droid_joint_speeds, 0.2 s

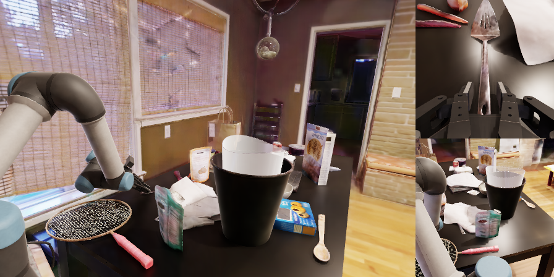R joints -145 -42 107 -184 -133 50, 561 351 24, 68 -34 -64, -45 -89 0, 32. Camera 8 -598 523, 70 68 -22, 71 -71 3

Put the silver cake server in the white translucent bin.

[0.00, 0.00, 0.00, -0.01, 0.00, 0.00, 0.62]
